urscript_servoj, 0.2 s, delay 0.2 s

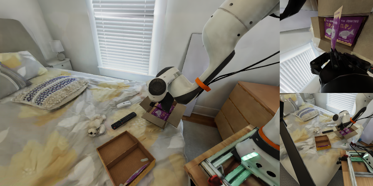R joints 36 22 5 -128 -74 131 65, 499 259 181, 57 -43 -70, -36 64 -68, 10. Camera 26 615 624, 74 -36 -56, -42 -91 4
servoj([0.6217, 0.3861, 0.0930, -2.2308, -1.2894, 2.2910, 1.1315])
rq_move(227)

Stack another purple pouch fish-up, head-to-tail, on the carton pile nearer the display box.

servoj([0.6035, 0.4111, 0.1149, -2.2086, -1.2879, 2.2804, 1.1099])
rq_move(254)
